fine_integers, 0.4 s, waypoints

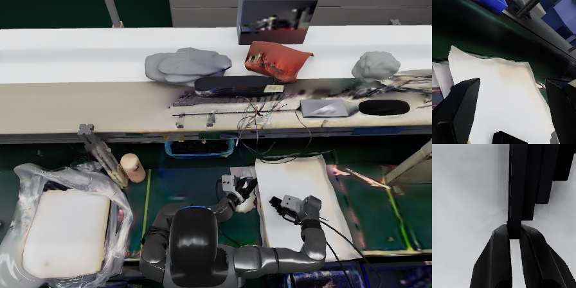R 177 -384 50, -1 -1 -100, 84 -54 0, 8. L 291 -183 178, 74 -64 -19, -36 -62 70, 49. Camera -96 -29 1101, 51 -3 -86, -4 -100 1
17661,-38425,5047,27482,15121,-159,754,29129,-18339,17811,19173,689,11585,4915

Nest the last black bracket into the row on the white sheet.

18023,-38415,4864,27544,15032,-346,0,29125,-18339,17796,19180,692,11573,5008
